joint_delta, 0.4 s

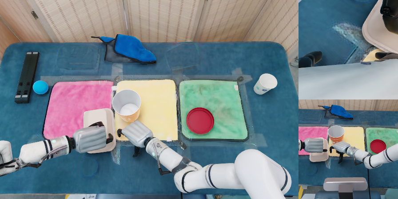R joints 74 -106 7 -74 -42 40 -22, 379 85 33, -32 45 -83, 79 61 2, 90, tips -6 78 140, -13 155 146, -20 83 87, -35 85 76, -54 85 73. L joints -65 -73 26 -68 108 63 22, 407 202 79, 25 14 -96, 14 -98 -11, 87, tips 5 76 142, 16 152 148, 23 82 86, 33 89 71, 50 88 64. Camera 212 -13 850, 41 1 -91, -2 -100 -2

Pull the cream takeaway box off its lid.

R500500500500500500500504t500500500i500499500 L513482501526502508496506t500500500i500500500
